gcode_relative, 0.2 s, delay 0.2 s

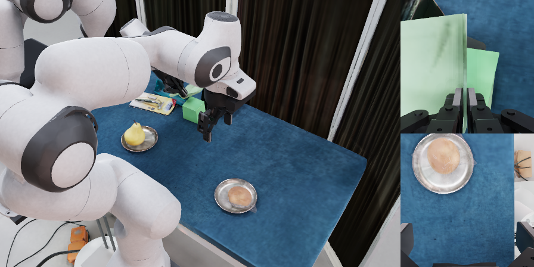R 320 -255 302, -3 -2 -100, -100 2 3, 85. L 568 86 121, 30 -46 -84, -94 -29 -17, 4. Camera -305 -687 1016, 57 45 -69, 62 -79 0

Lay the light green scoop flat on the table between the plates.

T2 G91 G1 X0.0 Y0.4 Z-0.1 A0.0 B0.0 C0.0 S0.5
